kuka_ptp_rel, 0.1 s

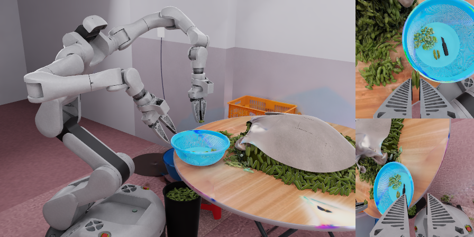R joints -31 -86 -17 -128 166 -29 -56, 465 -170 183, 37 40 -84, -21 -84 -50, 49. L joints -74 40 135 -97 -133 60 15, 488 183 140, 7 -9 -99, -54 -84 4, 18. Camera 1030 -1601 825, -33 88 -34, 94 35 0

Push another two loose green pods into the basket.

R: GRIP(49.8)
L: PTP_REL {A1 0.70, A2 -2.21, A3 -0.52, A4 1.38, A5 -1.86, A6 -0.59, A7 0.79}
L: GRIP(16.5)
